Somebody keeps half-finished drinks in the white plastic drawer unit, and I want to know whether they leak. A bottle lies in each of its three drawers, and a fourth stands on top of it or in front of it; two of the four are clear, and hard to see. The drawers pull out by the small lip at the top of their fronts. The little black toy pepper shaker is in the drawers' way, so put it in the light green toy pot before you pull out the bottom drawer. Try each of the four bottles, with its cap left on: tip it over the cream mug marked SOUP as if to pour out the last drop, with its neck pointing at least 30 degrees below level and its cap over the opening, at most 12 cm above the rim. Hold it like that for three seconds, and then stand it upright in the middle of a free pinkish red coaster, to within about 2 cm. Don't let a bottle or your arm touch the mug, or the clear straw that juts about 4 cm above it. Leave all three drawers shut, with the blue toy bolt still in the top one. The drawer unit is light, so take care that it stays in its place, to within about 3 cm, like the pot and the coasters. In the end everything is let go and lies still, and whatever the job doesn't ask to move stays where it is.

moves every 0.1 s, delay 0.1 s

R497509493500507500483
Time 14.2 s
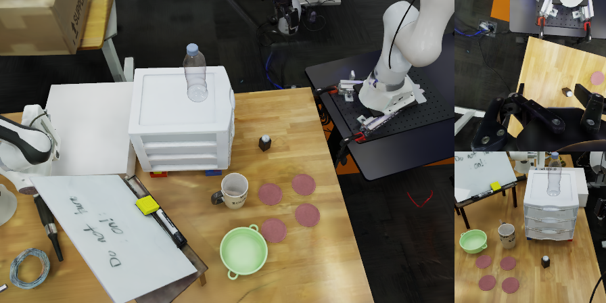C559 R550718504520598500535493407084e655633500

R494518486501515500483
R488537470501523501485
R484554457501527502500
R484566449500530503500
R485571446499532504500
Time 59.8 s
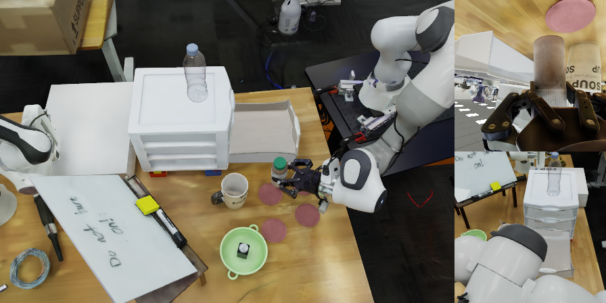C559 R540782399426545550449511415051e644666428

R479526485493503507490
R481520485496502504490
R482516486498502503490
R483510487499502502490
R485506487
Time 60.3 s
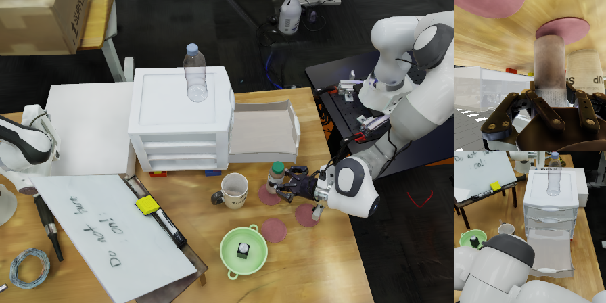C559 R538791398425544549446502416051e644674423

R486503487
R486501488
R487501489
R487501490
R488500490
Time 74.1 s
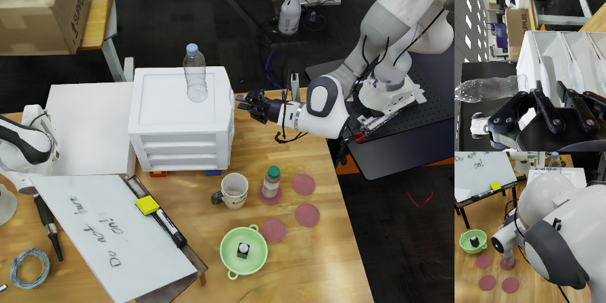C559 R507741444416525548521597488029e631641464

R486504505
R490503502
R493501500
R495501499
R495501499
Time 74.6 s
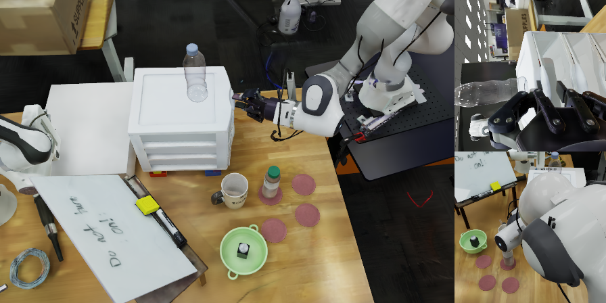C559 R505742446416525548521597488029e630642462

R495501499
R496501500500501500472
R497501500500501500472
R499501499500500500475
R501501499500500500485
R501501499500500500488
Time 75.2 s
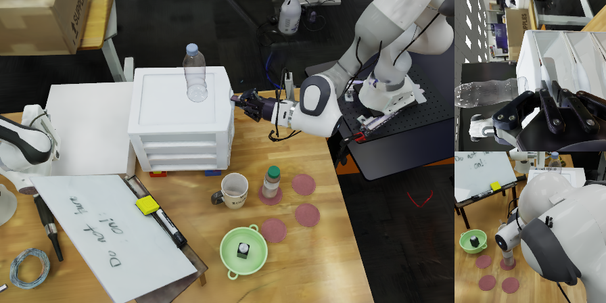C559 R503742446416524548521597488013e629643462

R501501499500500500488
R501501499500500500488
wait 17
R514501500
R528501500
R548501501
R566501502
R579501502
R586501503498500497490
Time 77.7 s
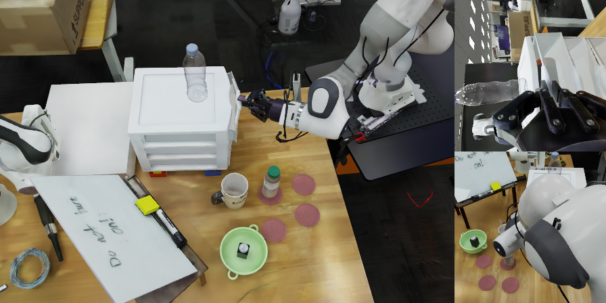C559 R511742446416522549519598489013e632641465

R589501503498499497490
R589501504498499497490
R587501505498499497490
R586501506498499497490
R580501506498499497490
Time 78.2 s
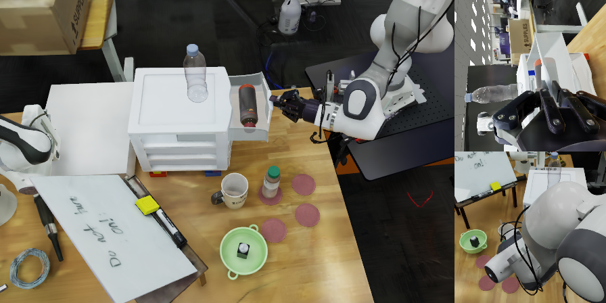C559 R538743446416522549519598489012e639636476

R574501507498499497490
R562501507499499497490
R552501506499499497490
R536500506
R524500505
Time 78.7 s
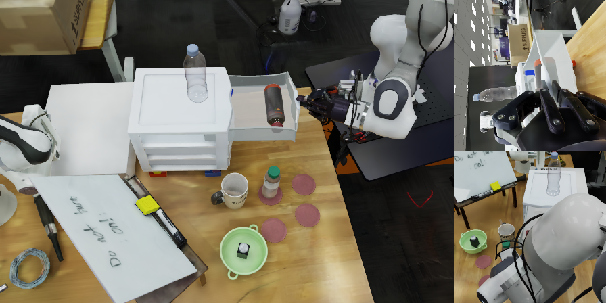C559 R558743446416523549519597489013e644634483

R516500505
R513500505
R513500505
R513500505
R511500505
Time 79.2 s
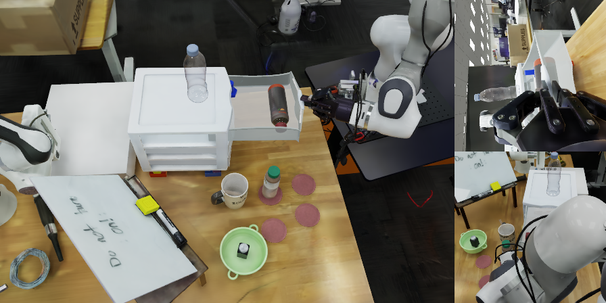C559 R561743446416523548520597488013e645634485

R508500505
R504500505
R501500505
R499500504
R498500503
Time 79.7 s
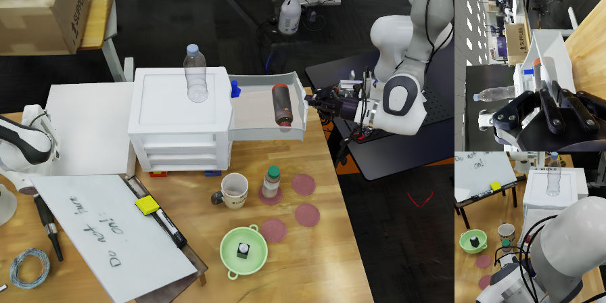C559 R564743447415525547522597487013e645633488

R497500503
R497500503
R497500503
R497500502
R498500501
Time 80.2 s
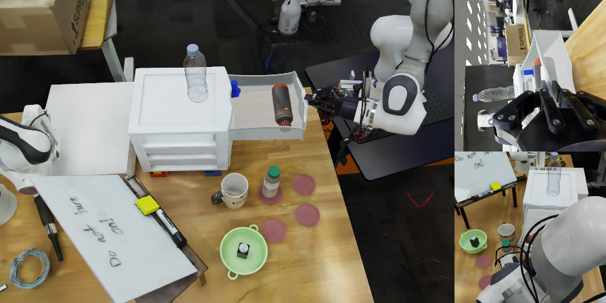C559 R564743447416525547522597488013e645633488

R498500501
hold
hold
R498500500499501501518
R499500500499501501518
R499500500499500501518
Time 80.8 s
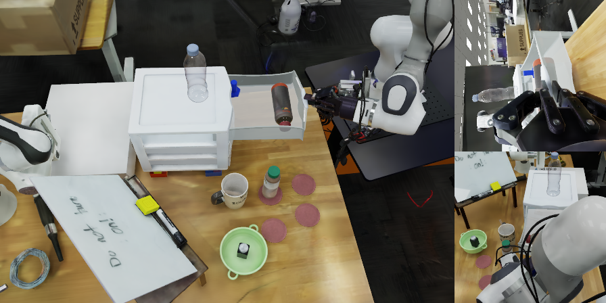C559 R564743448416526548523597488017e645633489

R498499496500499502509
R499498494
R499498494
R500499494
R500499495
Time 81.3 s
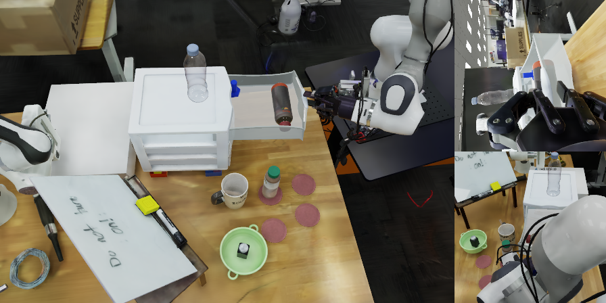C559 R564743449417526549523597488031e645633488

R500499496
R499499498
R499498499
hold
hold
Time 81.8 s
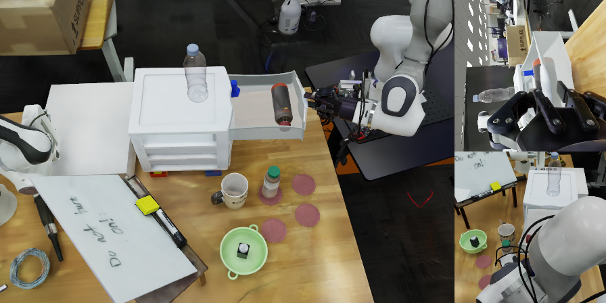C559 R564743447416524548521597488031e645634487

R510496495501501497540
R521494489502502493540
R523491488505505482540
R520488488508507471535
R508483492510507463525
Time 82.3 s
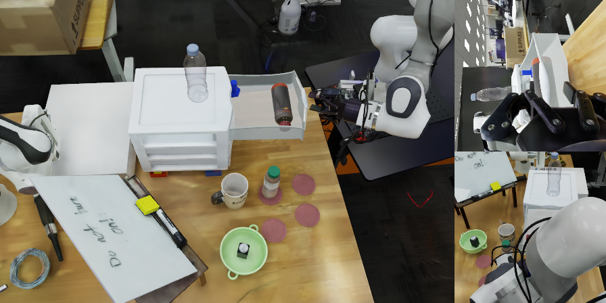C559 R567742445419529551528596490057e646633488

R499480495510506459516
R488479500508505456507
R481480502507504455500
R474481501505502454500
R469483499504500454500
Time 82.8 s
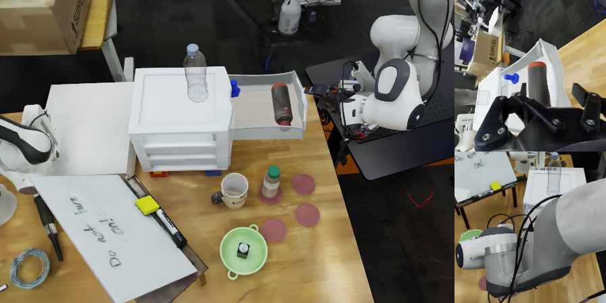C559 R565735444445555563569573497078e644633493

R464486496502498455500
R460489493501497456500
R456494489500496456500
R454498487500496457500
R457503486499496458500
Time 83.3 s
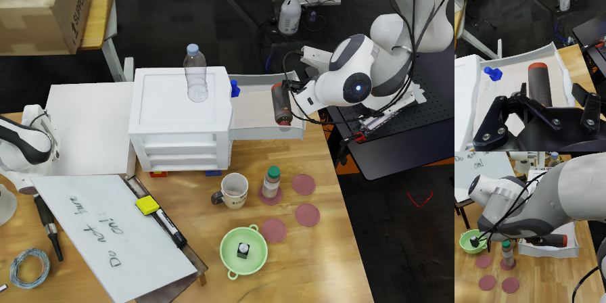C559 R552729446482576563597524499078e639635486

R459507485498496459500
R469510485497496465500
R477511486497496470500
R486507488498497480500
R491502489498498488500
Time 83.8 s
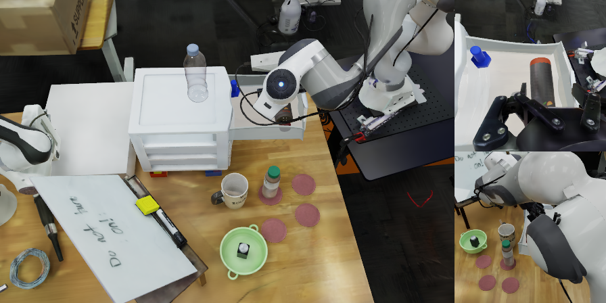C559 R542732445516578560598479501078e629642464

R495499490497498494500
R498496491496498497500
R499496493496499498500
R500497494496499498500
R500498496497500498500
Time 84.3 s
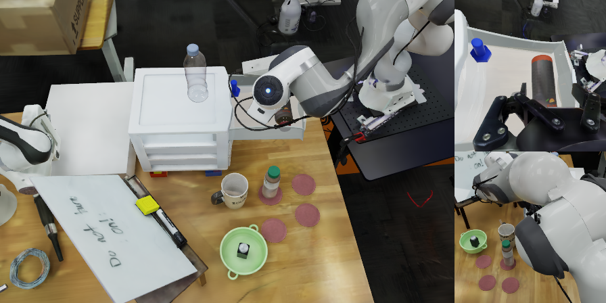C559 R540732443520577561596473503078e625646459

R500499498
hold
hold
hold
hold
